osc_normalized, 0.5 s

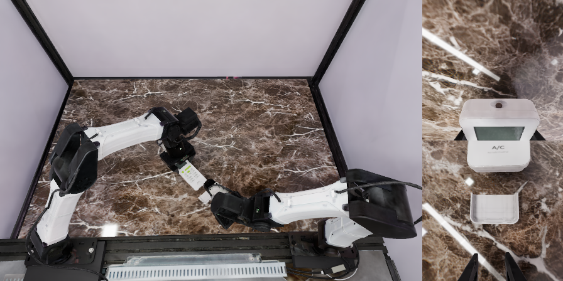R 126 -81 31, 39 39 -83, 68 -73 -2, 25. L 270 41 46, -12 -17 -98, 66 -75 4, 54. Camera -114 -30 838, 52 -3 -85, -3 -100 2

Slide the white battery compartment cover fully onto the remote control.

[-0.002, -0.006, -0.005, -0.001, -0.008, 0.008, 0.50, 0.000, -0.006, -0.001, -0.002, 0.000, -0.003, 0.20]
